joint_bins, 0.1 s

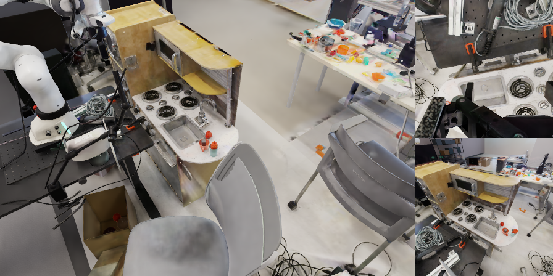R joints -2 -49 6 -161 -3 112 13, 288 -8 473, -2 -10 -99, 18 98 -10, 88. Camera 96 -1190 1118, 36 59 -72, 85 -53 0

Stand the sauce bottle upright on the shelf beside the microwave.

128 130 126 127 127 132 124 203
